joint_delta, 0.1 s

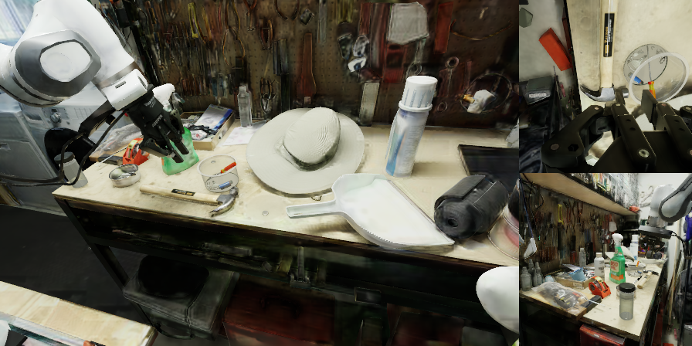R joints -28 -14 -3 -147 -19 151 76, 429 -273 147, 19 -28 -94, 98 -1 20, 27. Camera -21 -633 450, 77 27 -57, 28 -96 -8

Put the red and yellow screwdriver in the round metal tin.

R459643528614272559615501
